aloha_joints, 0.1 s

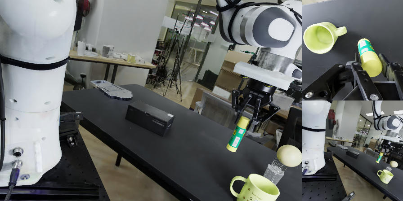R joints -8 13 -9 -120 2 133 -30, 549 -168 232, -1 -2 -100, -21 98 -1, 32. Camera -47 -442 430, 59 73 -34, 81 -52 27
[-0.142, 0.226, -0.152, -2.099, 0.029, 2.324, -0.517, 0.38]

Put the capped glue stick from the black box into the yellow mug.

[-0.192, 0.294, -0.161, -2.012, 0.073, 2.307, -0.614, 0.00]
